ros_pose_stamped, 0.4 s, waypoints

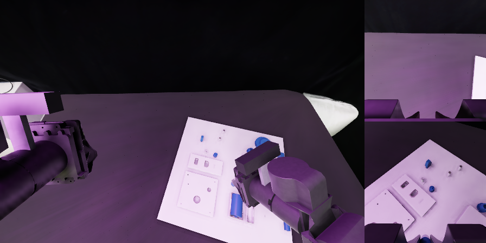R 292 -113 83, 64 30 -71, 42 -91 -1, 13. L 335 248 232, 74 0 -67, 0 -100 0, 25. Camera 208 49 547, 54 -3 -84, -5 -100 0
right_pose: {position: {x: 0.2919, y: -0.1126, z: 0.0832}, orientation: {x: -0.903, y: -0.199, z: -0.371, w: 0.086}}
right_gripper: {position: 0.0133}
left_pose: {position: {x: 0.3347, y: 0.2477, z: 0.2319}, orientation: {x: -0.913, y: 0.002, z: -0.407, w: 0.001}}
left_gripper: {position: 0.0250}

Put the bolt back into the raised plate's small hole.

right_pose: {position: {x: 0.3035, y: -0.1576, z: 0.0777}, orientation: {x: -0.925, y: -0.135, z: -0.352, w: 0.057}}
right_gripper: {position: 0.0000}
left_pose: {position: {x: 0.3349, y: 0.2479, z: 0.2314}, orientation: {x: -0.912, y: 0.001, z: -0.409, w: 0.004}}
left_gripper: {position: 0.0246}
